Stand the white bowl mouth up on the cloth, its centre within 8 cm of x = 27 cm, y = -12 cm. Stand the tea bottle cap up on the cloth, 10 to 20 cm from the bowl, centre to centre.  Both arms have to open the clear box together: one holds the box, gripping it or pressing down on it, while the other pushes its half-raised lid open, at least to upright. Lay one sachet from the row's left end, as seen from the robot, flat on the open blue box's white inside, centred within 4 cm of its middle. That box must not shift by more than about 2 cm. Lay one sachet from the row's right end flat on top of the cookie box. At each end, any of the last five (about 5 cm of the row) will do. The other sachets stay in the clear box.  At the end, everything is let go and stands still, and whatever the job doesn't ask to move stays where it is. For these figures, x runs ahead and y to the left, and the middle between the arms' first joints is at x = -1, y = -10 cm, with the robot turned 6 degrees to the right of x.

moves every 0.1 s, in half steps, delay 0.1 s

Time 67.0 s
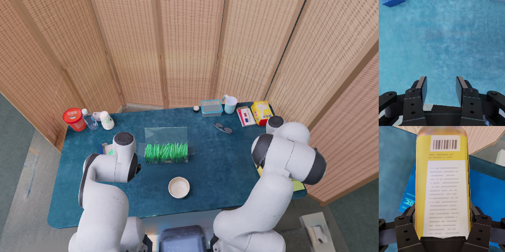C555 R634788420532593517547500412054e581656330 L430758357482598498598518512036e451648250

R458416479494502519490
R433400468492504531490
R416388460491506537490
R416400458492506535490
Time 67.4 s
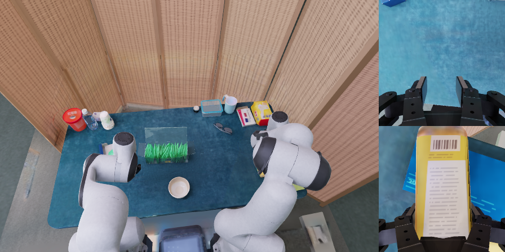C555 R624780415517598510544501410054e579651323 L430758357482598498598518512036e451648250

R420414458494506532490
R432432462495506528490
R436448464495506528490
R438454464495508528490
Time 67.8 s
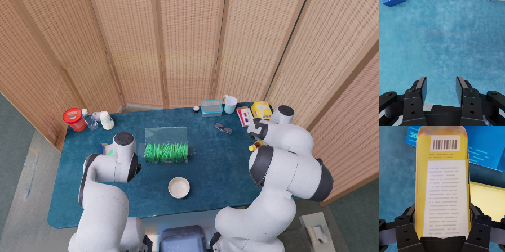C555 R609772407498600503541504409054e573645313 L430758357482598498598518512036e451648250

R438456466495508528490
R436458466495508528490
R436460466495508528490
R436462466497508528490
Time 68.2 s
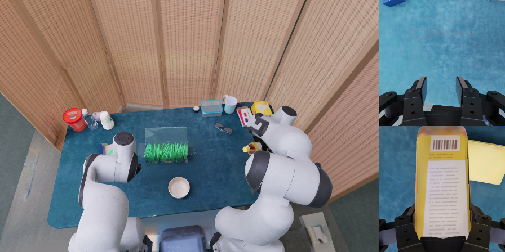C555 R596769399480598497537505407054e569643308 L430758357482598498598518512036e451648250

R458468481500506518490
R458470479498506518490
R453472476498508520490
R441472471495508524490
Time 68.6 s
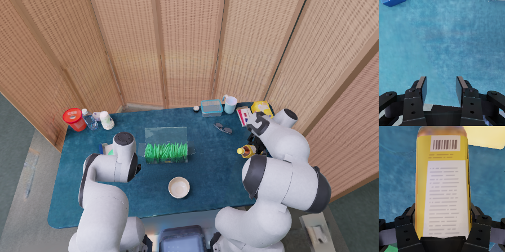C555 R587767394469595495534506406054e567642305 L430758357482598498598518512036e451648250

R456474481498508518490
R452474480498508518490
R446476477496508520490
R435476472495508524490
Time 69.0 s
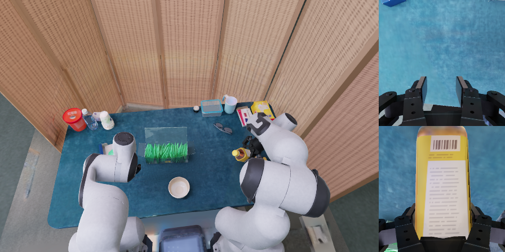C555 R576766387455589492530506405054e565641302 L430758357482598498597518512036e451648250

R452478480496506518490
R448482480496506518490
R444482477495508522490
R433484472495510526490
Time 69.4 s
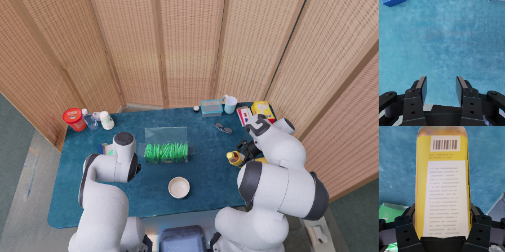C555 R565766381444582489527506404054e563640300 L430758357482598498597518512036e451648250

R452486480496508520490
R452490478496508520490
R446492477495508522490
R437494472493508527490
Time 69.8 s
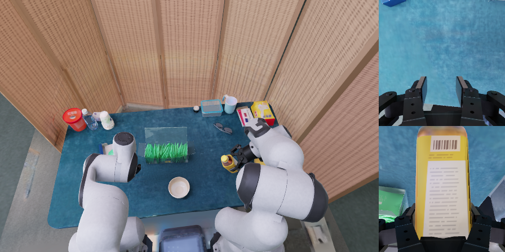C555 R556766375435575488524505403054e562640299 L430758357482598498597518512036e451648250

R431502468492508529490
R431510468490508531490
R435514470490510531490
R437526472490510533490
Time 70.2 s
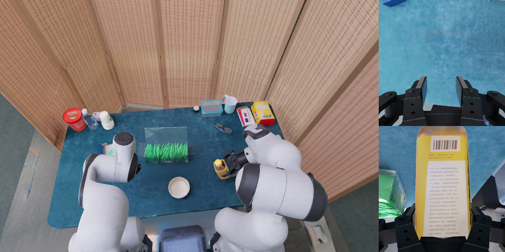C555 R543768367422562488519504402054e563640300 L430758357482598498597518512036e451648250

R439534474488508535490
R444538479488508533490
R463530491491506525490
R476532501492504519490
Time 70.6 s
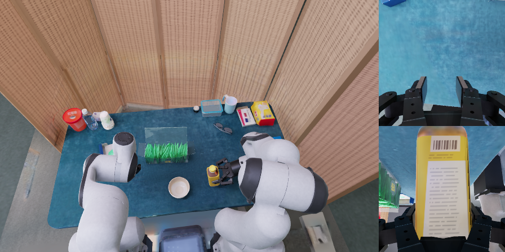C555 R534772361414550488515503401054e565641305 L430758357482598498597518512036e451648250

R485532508494504515490
R487532510494504513490
R490534513495502511490
R494532513495502507490
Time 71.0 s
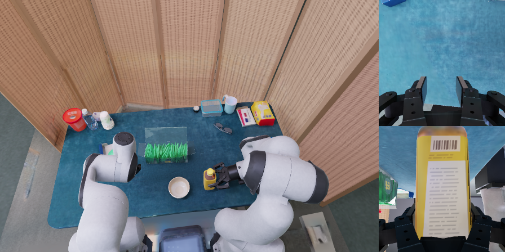C555 R530777358410542489513501401054e569644312 L430758357482598498597518512036e451648250

R498530516497502506490
R500528520
R502528520498500504490
R502528520
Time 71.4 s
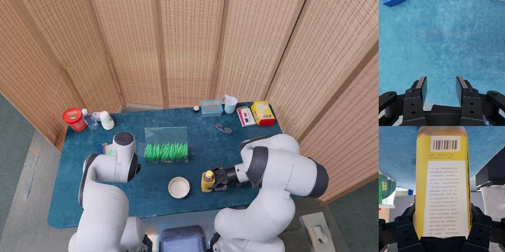C555 R528779357409539489513501401054e571646315 L430758357482598498597518512036e451648250

R502528520496500503490
R503524523
R505520523
R507518525
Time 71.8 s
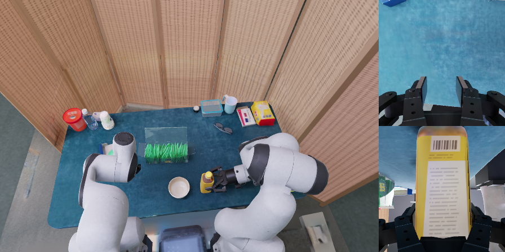C555 R527781356408537488513500401054e573647318 L430758357482598498597518512036e451648250

R509514525
R508512521
R507508513
R503506504
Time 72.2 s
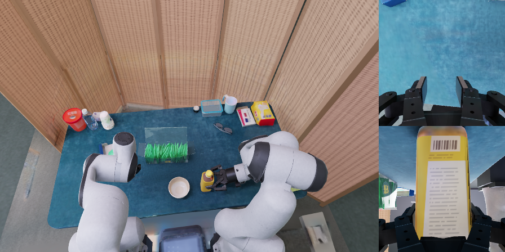C555 R528782359408537489512501401054e574648321 L430758358482598498598518512036e451648250

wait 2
R500500496
R500500496
R500500496
R500500496
R500500496
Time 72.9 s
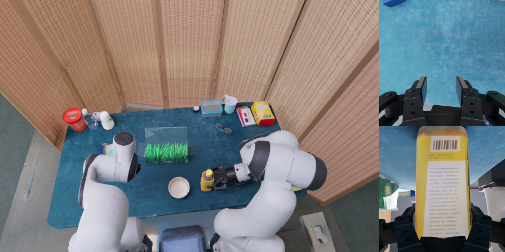C555 R528783360408537489512500401054e575649322 L430758358482598498598518512036e451648250

R500500496
R500500496
R500500496
R500500496500500498531
R500500496500500498531
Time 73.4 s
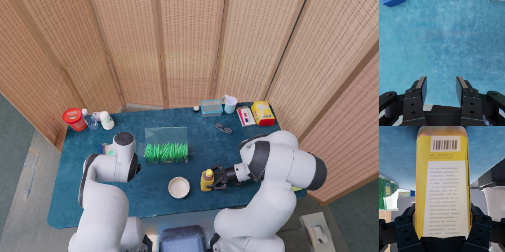C555 R528783360408537489512500401054e575649322 L430758358482598498598518512036e451648250

R500500496500500498531
R500500496502500498523
R502500496502500498514
R502500496502500498505
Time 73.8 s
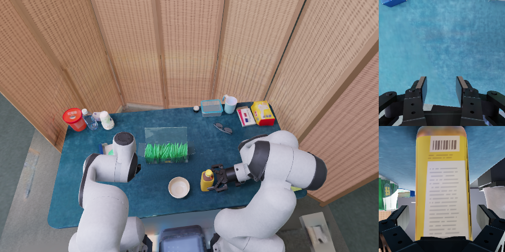C555 R528783360408537488512499401085e574649322 L430758358482598498597518512036e451648250

hold
hold
hold
hold
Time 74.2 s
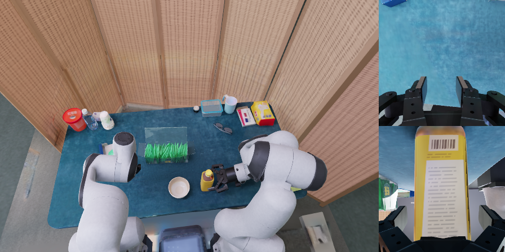C555 R528783359408537488512499401085e574649321 L430758358482598498597518512036e451648250

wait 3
R500500502
hold
R522492505
R543482507
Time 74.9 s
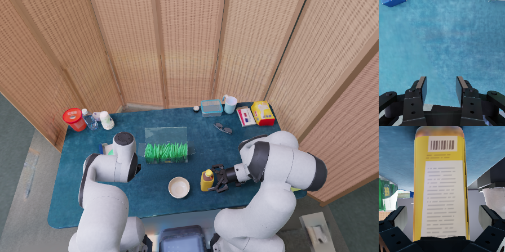C555 R528783359408538488512499401085e574648320 L430758358482598498597518512036e451648250

R569470512502498500500
R584458520504498500500
R590448525504496500500
R573446529509486491500
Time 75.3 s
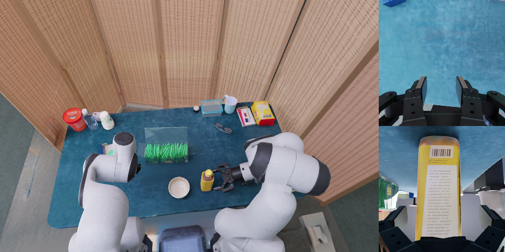C555 R537781360409540488514502401085e575647318 L430758358482598498597518512036e451648250

R552448533514478484500
R528450536517470478500
R510452535519466474500
R493452539519464472500
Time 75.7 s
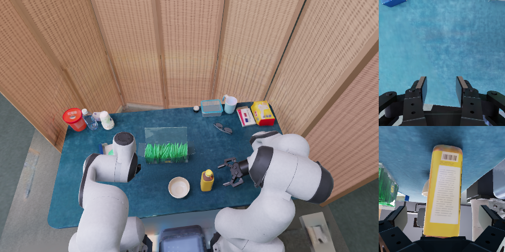C555 R547774365416551482527512405085e572644312 L430758358482598498597518512036e451648250

R483456544522464470500
R471458555522464468500
R462458564524466469500
R453458571522468470500
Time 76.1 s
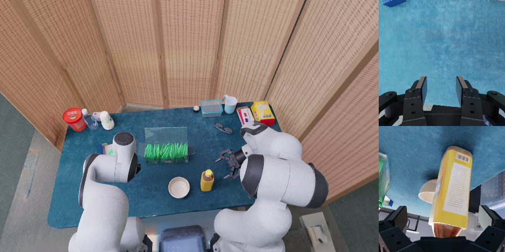C555 R544769370427563475545518413085e566642307 L430758358482598498597518512036e451648250

R447460572519472472500
R452466565515478478500
R450470566513480479500
R449472568513480479500
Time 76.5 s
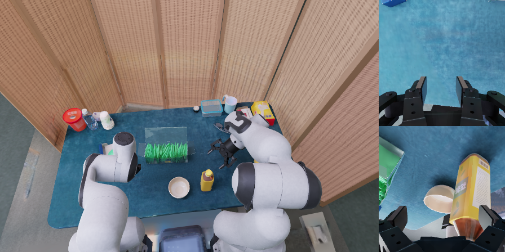C555 R535762381441577473562522425085e560641303 L430758358482598498597518512036e451648250

R447472570513482479500
R439476573515480478500
R434480577517478476500
R444488566514480482500
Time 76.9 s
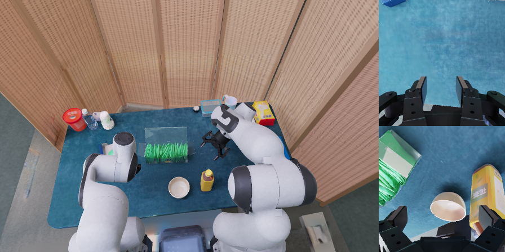C555 R527758390454585475574521436085e557641304 L430758357482598498597518512036e451648250

R440496565515478480500
R437506569517476478500
R433516569519472474500
R425522568521470472500
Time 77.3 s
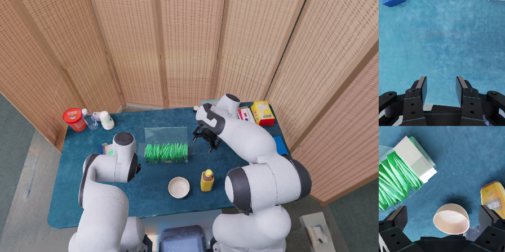C555 R520756397467592479583519448085e555641305 L430758357482598498597518512036e451648250

R424530561521470472500
R427536556521472474500
R431542554521472474500
R435544551521474476500
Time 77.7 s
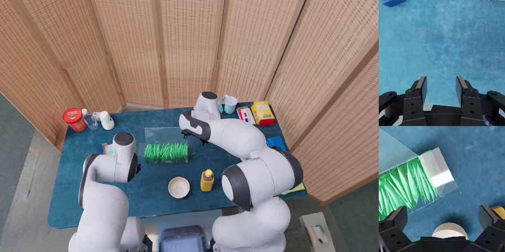C555 R510759404485598488594511467085e553643310 L430758357482598498597518512036e451648250

R451536540514482484500
R464540532509490489500
R477542527505496493500
R483542526503498494500
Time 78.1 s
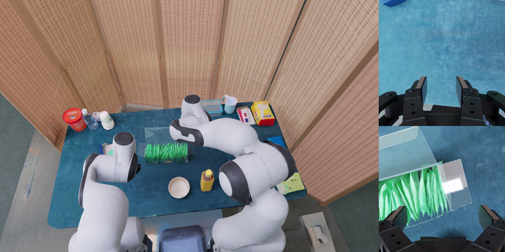C555 R503764408496600497598503481085e552645316 L430758357482598498597518512036e451648250

R485542524503500494500
R485536522
R485534520502502496500
R486530518
